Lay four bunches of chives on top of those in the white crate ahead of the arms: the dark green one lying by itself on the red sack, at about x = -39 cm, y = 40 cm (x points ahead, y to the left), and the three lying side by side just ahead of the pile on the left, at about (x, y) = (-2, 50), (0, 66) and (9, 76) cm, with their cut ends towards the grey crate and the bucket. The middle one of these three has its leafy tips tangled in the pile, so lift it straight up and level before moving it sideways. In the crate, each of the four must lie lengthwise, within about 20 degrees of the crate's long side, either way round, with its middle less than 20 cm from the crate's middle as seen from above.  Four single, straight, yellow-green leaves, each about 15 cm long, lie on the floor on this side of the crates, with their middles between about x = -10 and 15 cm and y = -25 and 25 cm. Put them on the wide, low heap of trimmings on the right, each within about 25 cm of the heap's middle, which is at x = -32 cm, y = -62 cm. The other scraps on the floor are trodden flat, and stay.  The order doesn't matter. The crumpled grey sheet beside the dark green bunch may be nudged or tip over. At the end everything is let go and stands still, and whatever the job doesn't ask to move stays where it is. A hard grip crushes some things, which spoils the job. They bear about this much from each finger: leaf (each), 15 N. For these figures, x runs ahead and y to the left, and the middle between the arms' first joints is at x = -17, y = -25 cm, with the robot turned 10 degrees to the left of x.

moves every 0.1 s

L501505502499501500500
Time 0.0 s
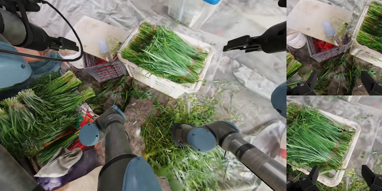C574 R595576324500587550600503497088 L418580328502588548600500496087

L506518508498504500500
L514538517495508499500
L526559524492511499500
L539578526489515500500
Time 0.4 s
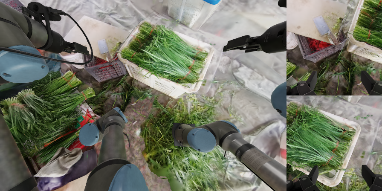C574 R595576324500587550600503497088 L424594334507591542599499485087

L554593522488518501500
L567605512486520502500
L577612498486521504500
L583616480486523506500
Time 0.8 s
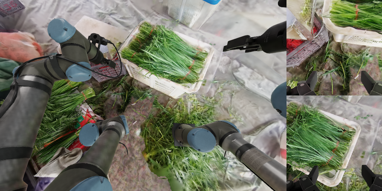C574 R595576324500587550600503497088 L448632337512596523592498461087

L582613463487523507500
L576606447488522508500
L564593437490521509500
L549579434492519509500
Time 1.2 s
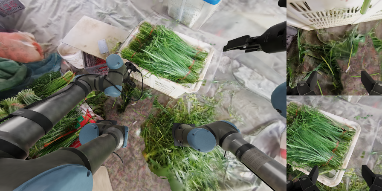C574 R595576324500587550600503497088 L474669319507600507578499438087

L535563438493516508500
L522546450495512506500
L512527468497508504500
L505512486499503502500
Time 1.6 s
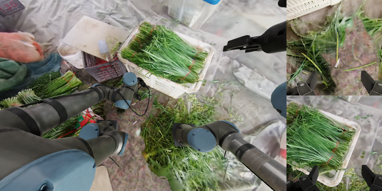C574 R595576324500587550600503497088 L482684303500600500569500427087

L501503497
hold
hold
hold
L501506501
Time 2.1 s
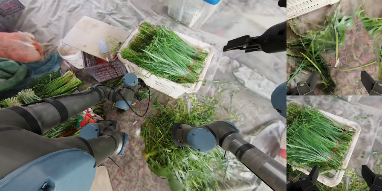C574 R595576324500587550600503497088 L483685303500600500569500427087

L505519506500501500500
L508537510
L511551511500502500500
L510556508500502500500
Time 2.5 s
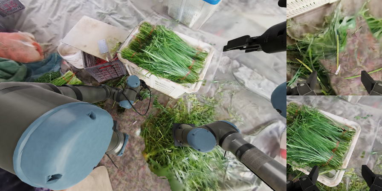C574 R595576324500587550600503497088 L485698306500600500568500426087

L509551504
L505535502500502500500
L503516501
L501504501
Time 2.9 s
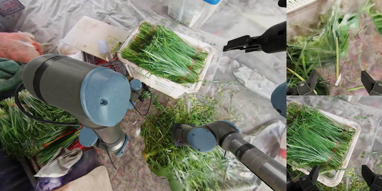C574 R595576324500587550600503497088 L487709307500600500566500425087

hold
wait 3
L501506501
L501520502
L500538502500499500500
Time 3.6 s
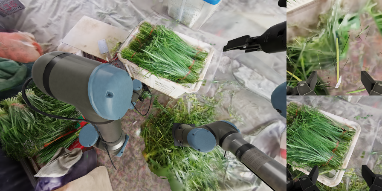C574 R595576324500587550600503497088 L487714307500600500566501425087

L499550500
L498550498
L498536497
L498517498
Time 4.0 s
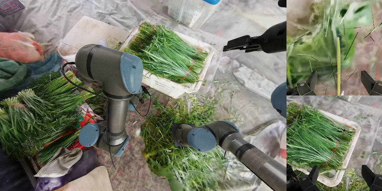C574 R595576324500587550600503497088 L487729306500600500566500425087

L499504499
hold
hold
hold
L500500500500499500460
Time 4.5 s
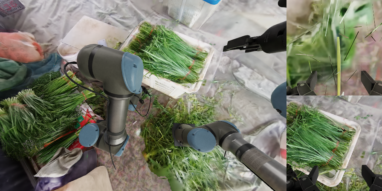C574 R595576324500587550600503497088 L487730306500600500567500425087

L500500500500499500460
L500500500500499500460
L500500500500500500460
L500500500500500500460
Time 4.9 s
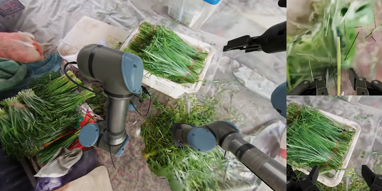C574 R595576324500587550600503497088 L487730306500600500567500426039

L500500500500500500462
L500500500500500500477
L500500500500500500491
hold
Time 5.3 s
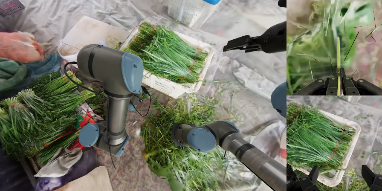C574 R595576324500587550600503497088 L487730306500600500567500426008

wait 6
L500494500
L500487500
L500480500
L500477500
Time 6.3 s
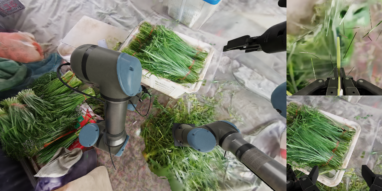C574 R595576324500587550600503497088 L487725306500600500567500426007

L500485500
L500493500
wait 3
L503498497500503500500
L513492489500511500500
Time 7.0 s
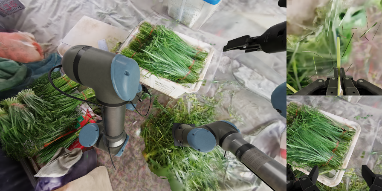C574 R595576324500587550600503497088 L487722306500600500565500424007

L528483475500522500500
L541473460500533500500
L548467444500542500500
L550462430500550500500
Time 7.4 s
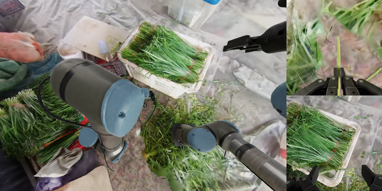C574 R595576324500587550600503497088 L502712291500600500529500404007

L547459417500555500500
L539457407500558500500
L527458402500559500500
L515461402500558500500
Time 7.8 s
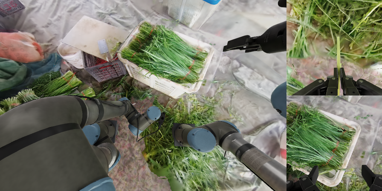C574 R595576324500587550600503497088 L515697258500600500458500409007

L504464407500554500500
L495469416500549500500
L490474430500541500500
L488481447500532500500
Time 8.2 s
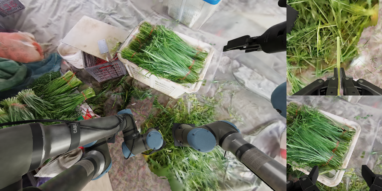C574 R595576324500587550600503497088 L515686230500600500414500448007

L491488467500519500500
L495495485500509500500
L499499496
hold
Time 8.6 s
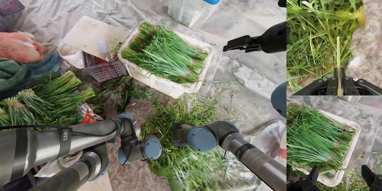C574 R595576324500587550600503497088 L513684224500600500409500459007

hold
hold
L506501497500502500500
L522503488500507500500
L546507473500515500500
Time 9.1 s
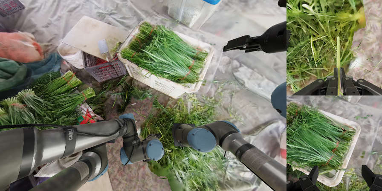C574 R595576324500587550600503497088 L518685221500600500407500464007

L565514455500522500500
L574525437500527500500
L573536420500529500500
L564545410500528500500
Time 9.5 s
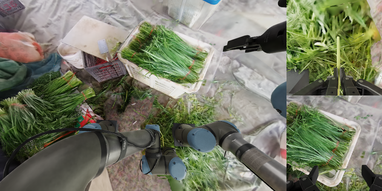C574 R595576324500587550600503497088 L544695199500600500400500496007

L549548409500526500500
L533544422500521500500
L518531447500514500500
L507515475500506500500
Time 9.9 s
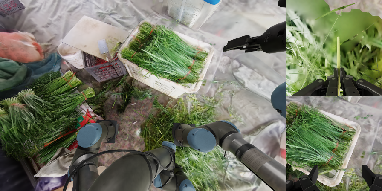C574 R595576324500587550600503497088 L555709174500600500402500520007

L501503494
hold
hold
hold
L501499500500500500540
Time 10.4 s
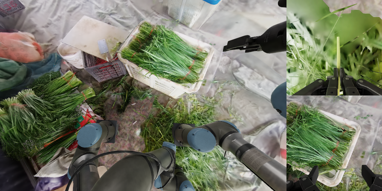C574 R595576324500587550600503497088 L555709173500600500402500520008

L501499500500500500540
L501499500500500500540
L501499500500500500540
L499487501499500500540
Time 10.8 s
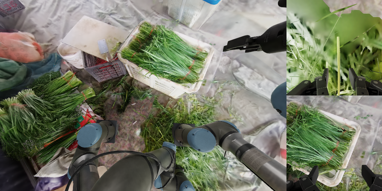C574 R595576324500587550600503497088 L556709173500600500402500520051

L498475502499500500540
L488461511499498500530
L478458518500497500518
L469457526500495500506
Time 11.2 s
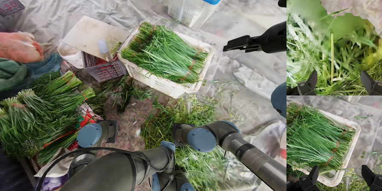C574 R595576324500587550600503497088 L551695177500600499402500518087

L467459527500496500500
L465460529500495500500
L464461528500496500500
L465461529500495500500
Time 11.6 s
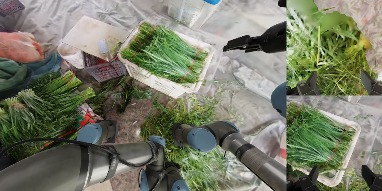C574 R595576324500587550600503497088 L538681187501600499401501512087

L466461530500496500500
L473465529500496500500
L478469528500497500500
L489483517
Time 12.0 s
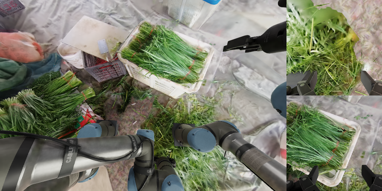C574 R595576324500587550600503497088 L529668197501600499400501508087

L495493508
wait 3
L500504505500498500500
L503512518500494500500
L505525538500488500500
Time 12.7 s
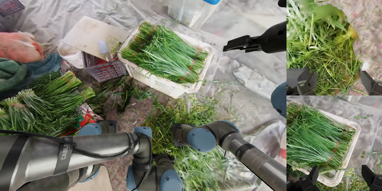C574 R595576324500587550600503497087 L529670201501600499400501503087

L504537559500483501500
L498547575500478501500
L488552586500474501500
L476554590500470500500
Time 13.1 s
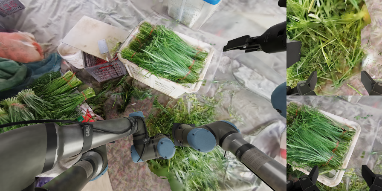C574 R595576324500587550600503497087 L527686228500600499403500476087

L463551588500468500500
L452547581500467500500
L444541571500468500500
L440535558500469501500
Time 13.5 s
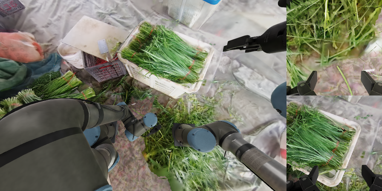C574 R595576324500587550600503497087 L509703257501600500421501439087

L441527545500471501500
L445519533500474501500
L454512522500478500500
L465508513500484500500
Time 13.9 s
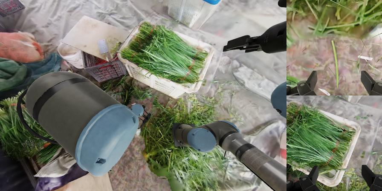C574 R595576324500587550600503497087 L490709268500600500443500418087

L478505507500490500500
L490502503500496500500
L497500500
hold
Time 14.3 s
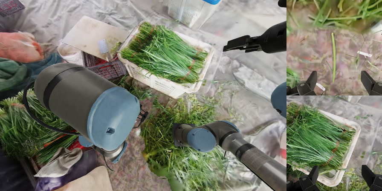C574 R595576324500587550600503497087 L486710269500600500448500414087

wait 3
L501504501
L504514504
L506528506
L507539506
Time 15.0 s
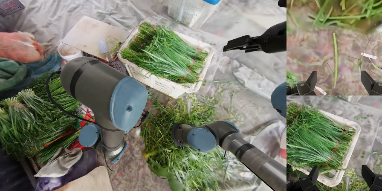C574 R595576324500587550600503497087 L487716270500600500448500414087

L505544502
L504541500
L501529498
L501514499
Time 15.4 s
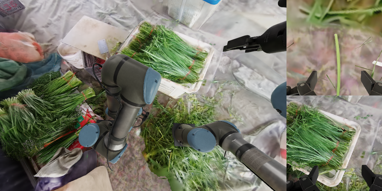C574 R595576324500587550600503497087 L489729270500600500448500414087

L500504499
hold
hold
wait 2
L500500501500500500460
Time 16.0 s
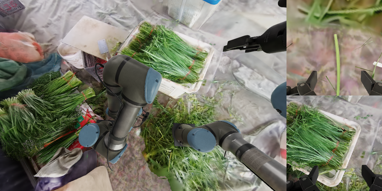C574 R595576324500587550600503497087 L489730270500600500448500414087

L500500501500500500460
L500500501500500500460
L500500500500500500460
L500500500500500500460
